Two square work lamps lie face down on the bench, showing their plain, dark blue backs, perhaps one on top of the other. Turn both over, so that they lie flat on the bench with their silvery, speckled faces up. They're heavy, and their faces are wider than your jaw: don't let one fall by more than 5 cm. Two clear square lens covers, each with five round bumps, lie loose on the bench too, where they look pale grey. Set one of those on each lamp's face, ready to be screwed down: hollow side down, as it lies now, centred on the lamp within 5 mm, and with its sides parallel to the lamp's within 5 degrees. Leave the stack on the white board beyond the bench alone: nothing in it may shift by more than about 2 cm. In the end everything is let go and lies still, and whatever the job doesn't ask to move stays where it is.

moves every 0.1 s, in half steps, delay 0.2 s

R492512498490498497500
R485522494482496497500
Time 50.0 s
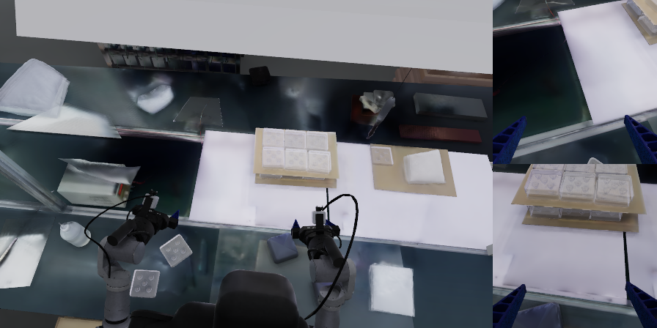C561 R565784351494559580600500507104e565778246 L429784363527559576594501466104e409770254

R475530493474494496500e543484544
R471538491468492495500e552478555
R469540491467490490500
R469540491467490492500
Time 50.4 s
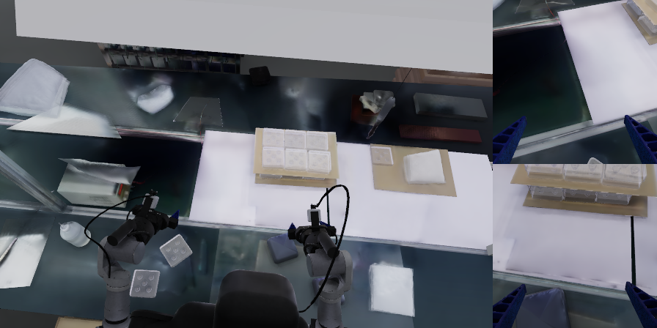C561 R561790349494571570600500509104e569776252 L429784363527559576594501466104e409770254

R469540491464492494500e522470565
R469540491464492494500e529466565
R474540490465490492500
R472542488465492492500
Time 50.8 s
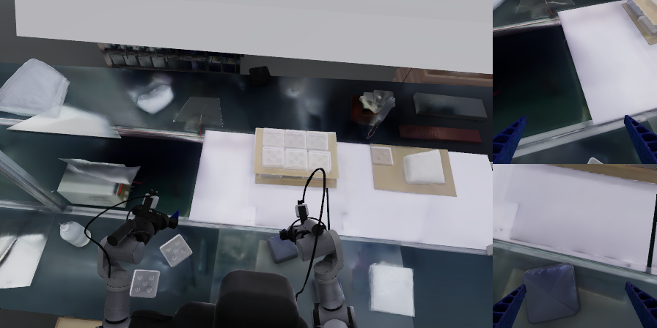C561 R555797347493585553599499515104e573772263 L429784363527559576594501466104e409770254

R476542489466492490500
R474542488465492492500
R478538489469492493500
R483530493473494492500
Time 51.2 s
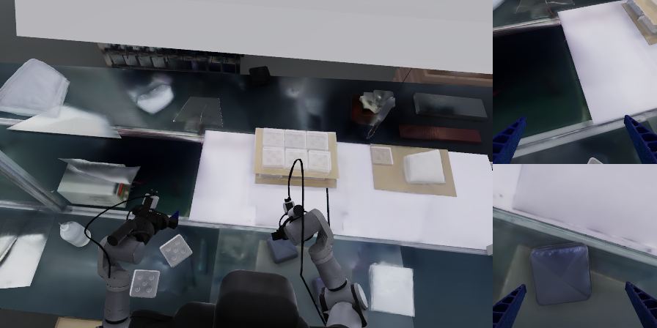C561 R549806344495595529597498522104e579763276 L429784363527559576594501466104e409770254

R483524493479496494500e488466540
R490514497489498497500e503472526
R498512499490498497500
R495512496489498497500
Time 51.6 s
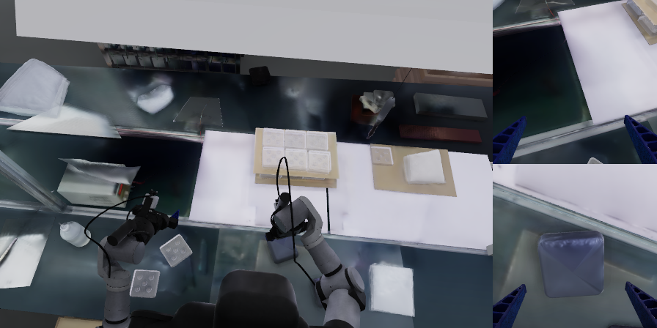C561 R544813342498600509596499527104e576755287 L429784363527559576594501466104e409770254

R490512497489498497500
R491510495490498499500e501472523
R493508496492498500500e508468523
R502508501493498496500
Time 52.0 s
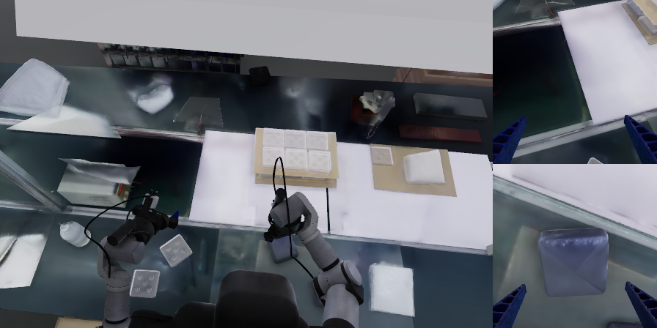C561 R542815341499600501596500529104e574752290 L429784363527559576594501466104e409770254

R496510499493498496500
R494508498494498498500
R496504501e503482511
R498500501e508482509
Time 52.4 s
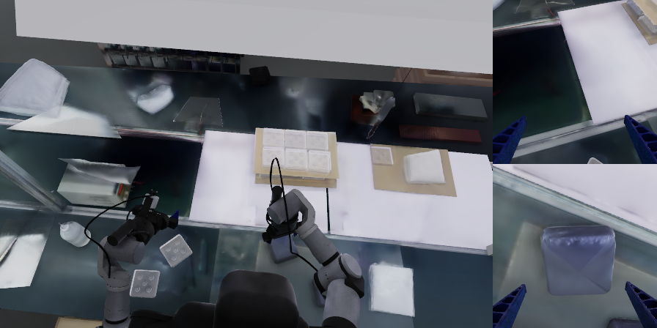C561 R542817340501600496595500530104e573748293 L429784363527559576594501466104e409770254

R505498504
hold
hold
hold
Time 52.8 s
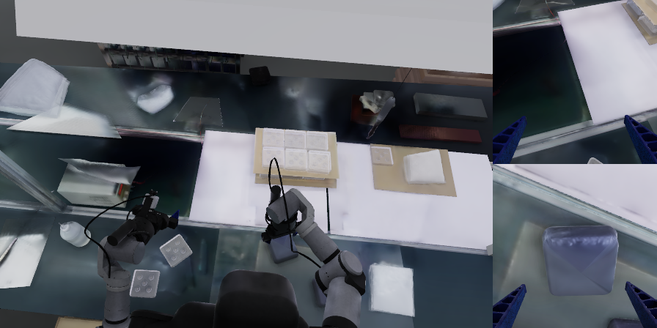C561 R541817341501600496595500530104e574746295 L429784363527559576594501466104e409770254

hold
hold
hold
hold
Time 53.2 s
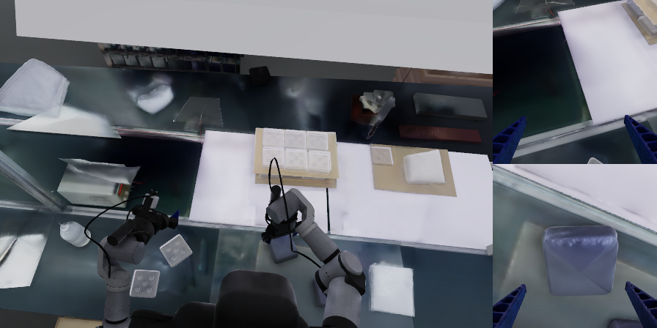C561 R541817340501600495595500530104e574746295 L429784363527559576594501466104e409770254

R505516504 L492514479491498502500
R506532508 L483528459483496501500
R507536506 L476534447479494502500
R505532504 L475536443476494503500
R505526504e498490506 L479532450480496503500
R500524500e500490506 L479532452480496503500
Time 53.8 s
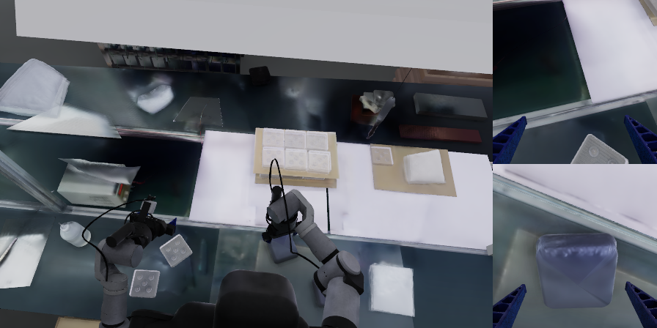C561 R542822342501600496595500530104e572747295 L426789355524569568595498469104e407769251

R506518502 L475536444476494503500
R502518499 L476534447478494504500
R499518498 L478534448479494502500
R499518498 L477536443477494501500
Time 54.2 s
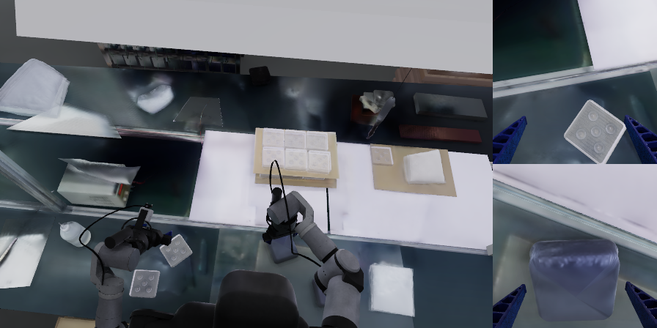C561 R543826343501600496595500530104e572746295 L422796345521578559596495473104e405767248

R499516498 L476536447478494504500
R501516498 L476536447478494504500e470474481
R499516498 L475538443476496503500e465468479
R499514498 L475538444476496503500
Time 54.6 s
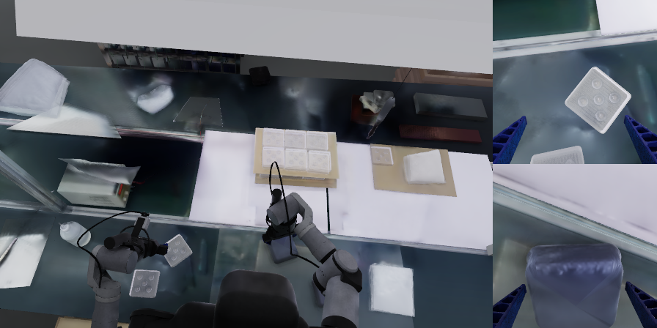C561 R543830343501600496595500530104e571747295 L417804333516588545597493478104e403765244

R499510498 L479538446477494501500
R501508498e501494504 L477538443477494501500e475472484
R501506498e503492505 L477536443477494501500e469466485
L475538443476494503500
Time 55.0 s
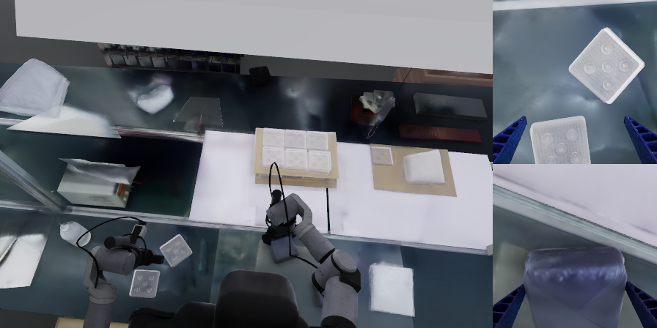C561 R543832343501600496595500530104e570747295 L413810323514594532598492482104e398761242

L477538443476494503500
L480534448479496502500e479472494
L486520469487498502500e474468496
R500502500500500500460 L487518473489498503500
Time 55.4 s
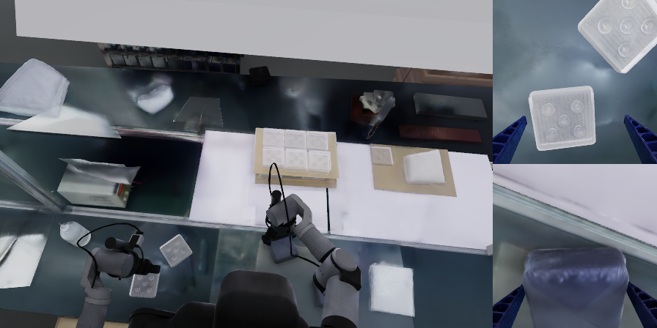C561 R543832343501600495595500530104e571746296 L408818312511598516599491488104e394757240

R500502500500500500460 L490518472489496501500
R500502500500500500460 L490518472489496501500
L492514477491498502500e483476501
L493510481494498500500e479472502
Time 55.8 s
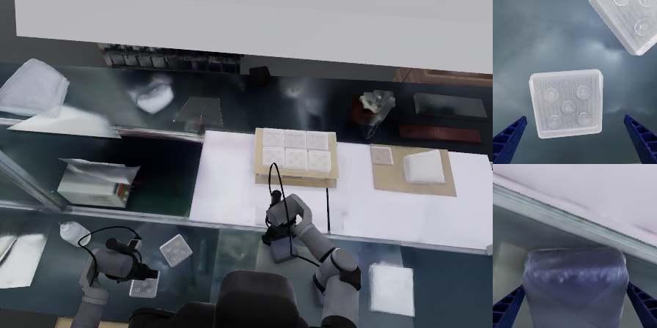C561 R543832343501600495595500530104e571746296 L406822306510599508599491491104e391753239

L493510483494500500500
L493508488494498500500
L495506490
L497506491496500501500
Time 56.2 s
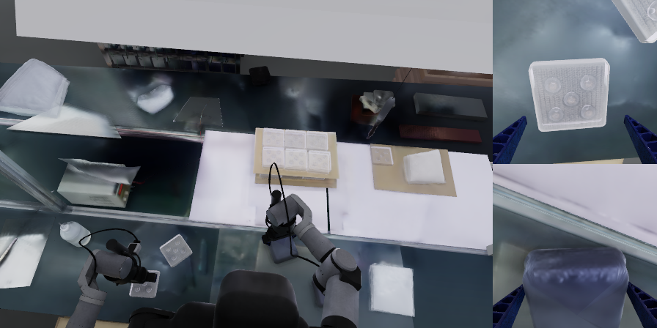C561 R543832343501600495595500530104e571746296 L404824302509600503599491493104e388749239

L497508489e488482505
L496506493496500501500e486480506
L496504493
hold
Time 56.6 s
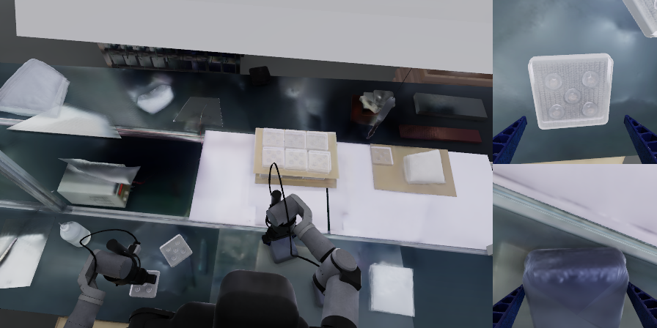C561 R543832343501600495595500530104e571746296 L404825300509600501599491493104e387748239

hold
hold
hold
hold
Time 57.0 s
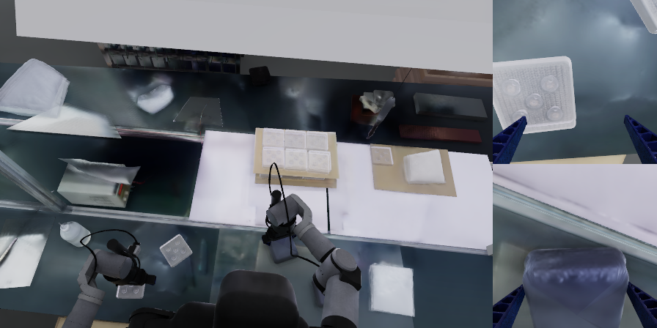C561 R543832343501600495595500530104e571746296 L403826299509600499599491493104e387747240

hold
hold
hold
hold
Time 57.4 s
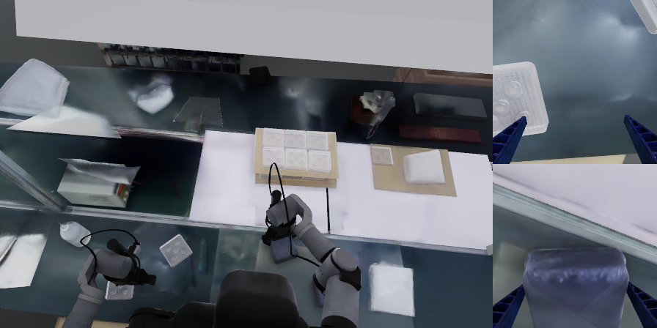C561 R543832343501600495595500530104e572746295 L403826299509600499599491493104e386746240

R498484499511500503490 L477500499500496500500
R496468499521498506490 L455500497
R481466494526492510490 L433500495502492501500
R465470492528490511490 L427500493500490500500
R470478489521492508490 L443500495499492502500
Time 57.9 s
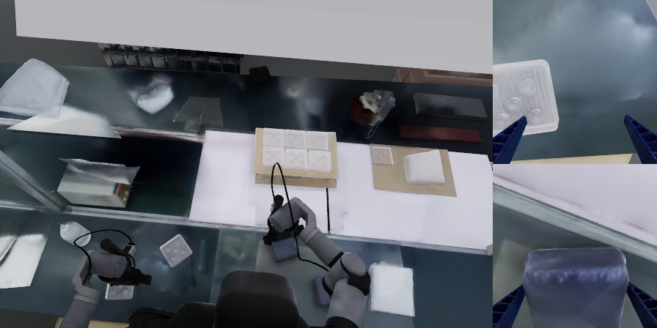C561 R544830342500600503596499529104e578747293 L399826299509600499599491495104e386745239

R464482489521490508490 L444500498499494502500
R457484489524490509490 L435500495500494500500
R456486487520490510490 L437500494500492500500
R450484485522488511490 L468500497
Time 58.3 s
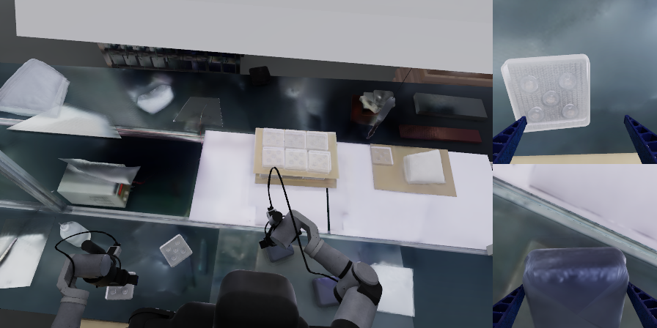C561 R537825341492597522594499535104e587750286 L385826298509600500600491500104e385743238

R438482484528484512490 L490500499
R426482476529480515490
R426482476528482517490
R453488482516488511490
